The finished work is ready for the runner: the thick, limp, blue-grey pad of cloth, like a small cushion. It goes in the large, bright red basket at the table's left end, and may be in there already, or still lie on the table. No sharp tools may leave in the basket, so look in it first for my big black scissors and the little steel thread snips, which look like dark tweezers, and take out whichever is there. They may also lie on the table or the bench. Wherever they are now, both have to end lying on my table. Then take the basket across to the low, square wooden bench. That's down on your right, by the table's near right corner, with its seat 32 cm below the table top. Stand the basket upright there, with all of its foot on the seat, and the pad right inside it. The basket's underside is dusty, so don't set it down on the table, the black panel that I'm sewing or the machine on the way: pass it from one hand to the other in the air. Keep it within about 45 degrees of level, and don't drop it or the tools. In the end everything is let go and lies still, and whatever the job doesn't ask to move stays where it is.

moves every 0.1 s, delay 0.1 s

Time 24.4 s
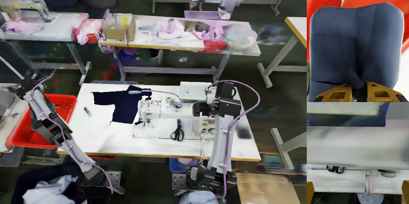C556 R565669354501588548600499500093 L337706374465594505584528546011

L451556521498536503490
L457564522504534497490
L466567522511530494490
L472569523514527492490
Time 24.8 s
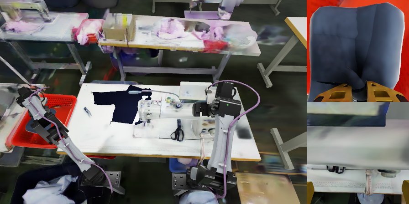C556 R565669354501588548600499500093 L323726376469595509594530517011

L478565523514523494490
L484563522513519495490
L489552520510514499490
L492541519508511502490
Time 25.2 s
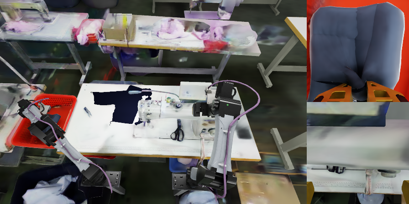C556 R565669354501588548600499500093 L317748378480596519598520502011

L494531516506508504490
L496527513504506504490
L499521511503505502490
L501516509502504501490
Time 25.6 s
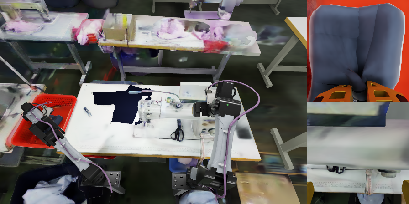C556 R565669354501588548600499500093 L315756381478595522597523498011

L501512507502503501490
L501510507502503501490
L501510506502503500490
L501510506502503500490
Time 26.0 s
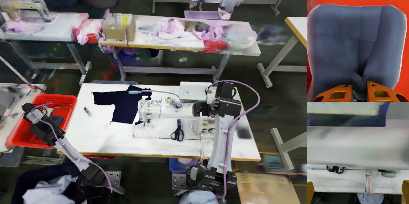C556 R565669354501588548600499500093 L314757381478595523597523497011

L502510505502503500490
L502508505
L503506503
L503504502
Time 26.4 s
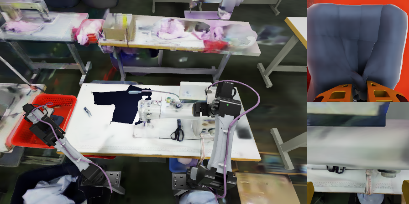C556 R565669354501588548600499500093 L314758382477594525597525496011

L503504501
L504504500
L504503499
L503503499
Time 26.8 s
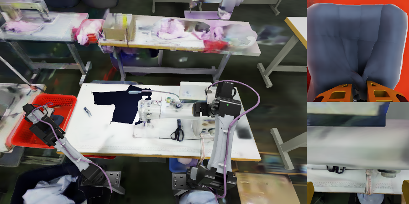C556 R565669354501588548600499500093 L314759382477594526597525495011

L503502499
L503502499
L503502499
L503502499
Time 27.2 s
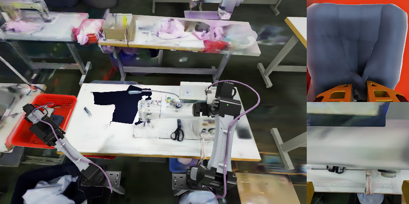C556 R565669354501588548600499500093 L314759383477594526597525495011

L503502499
L503501499
L503501499
L502501499
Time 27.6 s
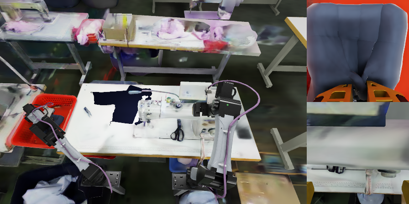C556 R565669354501588548600499500093 L314759383477594526597525495011

L502501498
L502501498
L502501498
L502501498
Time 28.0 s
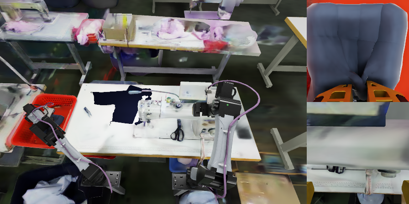C556 R565669354501588548600499500093 L314759383478594526597524495011

L501501499
hold
hold
hold
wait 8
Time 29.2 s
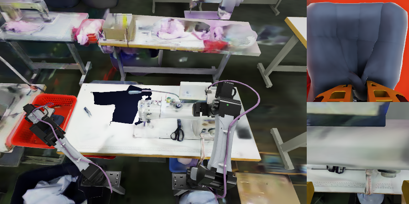C556 R565669354501588548600499500093 L314759383478594526597524495011

hold
hold
hold
hold
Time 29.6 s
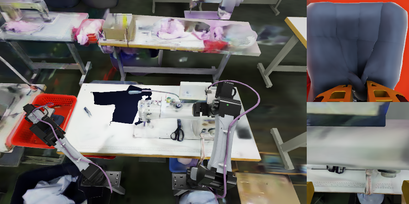C556 R565669354501588548600499500093 L315759382478594525597524495010

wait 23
L500499500500500500540
L500499500500500500540
L500499500500500500540
L499498500501500501522
L499497500501500501515
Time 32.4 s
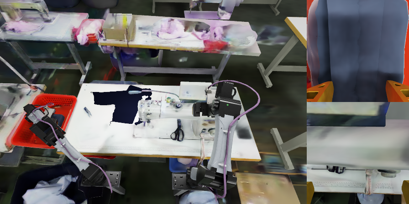C556 R565669354501588548600499500093 L315760382479595525597523495060

L499497500501500501505
L499497500
L499497500
L499498500
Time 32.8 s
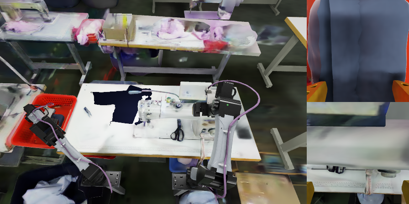C556 R565669354501588548600499500093 L315760382479595525597523495069

L499497500
L499497501
L499495501
L498494502
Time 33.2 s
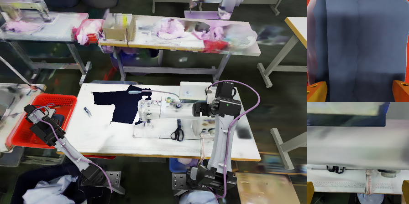C556 R565669354501588548600499500093 L315761382479595525597523495069

L498494502
L498493502
L498494501
L498494501
L498494502
L498494502
L498494501
L498494501
L498494502
L499495502
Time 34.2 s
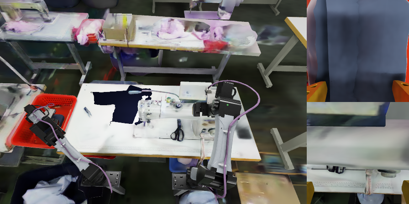C556 R565669354501588548600499500093 L315761382479595525597523495069

L499496501
L499497501
L499498501
hold
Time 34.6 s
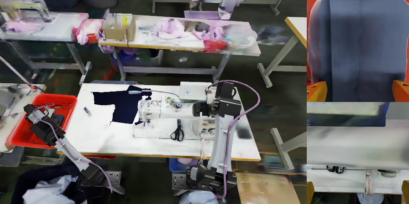C556 R565669354501588548600499500093 L315760382479594525597523495069

hold
hold
L498491502
L496482503501499501500
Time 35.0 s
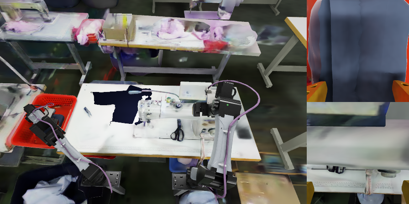C556 R565669354501588548600499500093 L315760382479594525597523495069

L495467502503495501500
L497458498505491500500
L500447488509481498500
L500439480513471496500
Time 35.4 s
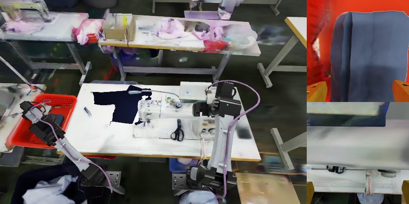C556 R565669354501588548600499500093 L313749384474592529596527500069

L503447465516464493500
L502462453517460489500
L504482443517458487500
L504491440517458486500
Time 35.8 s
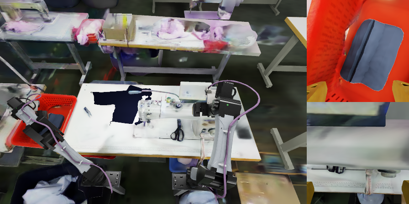C556 R565669354501588548600499500093 L313727375467588534592521533069

L508496438517458487500
L508494439518458489500
L508498439518457491500
L508502440518457492500
